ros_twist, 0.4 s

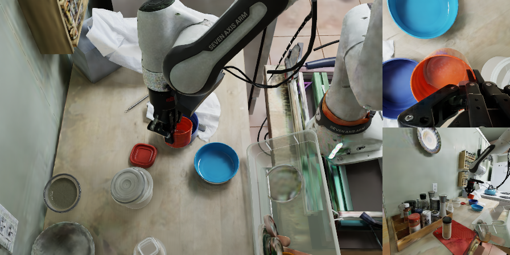R 432 88 135, -3 29 -96, 51 83 23, 3. Camera 375 600 1012, 1 -53 -85, -100 -1 0

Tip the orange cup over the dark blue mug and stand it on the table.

twist: {linear: {x: -0.008, y: 0.115, z: -0.011}, angular: {x: -0.34, y: 0.04, z: -0.01}}
gripper: {position: 0.000}
